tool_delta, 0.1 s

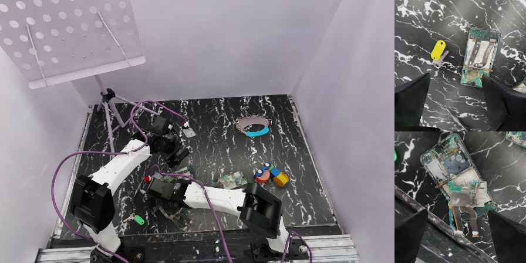R -128 913 245, -33 92 19, 70 11 70, 86. L -118 848 449, 41 86 30, 53 4 -85, 77. Camera 974, -2 83 56, 100 3 0

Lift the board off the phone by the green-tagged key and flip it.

R499504511496500496499 L507495482504502497499
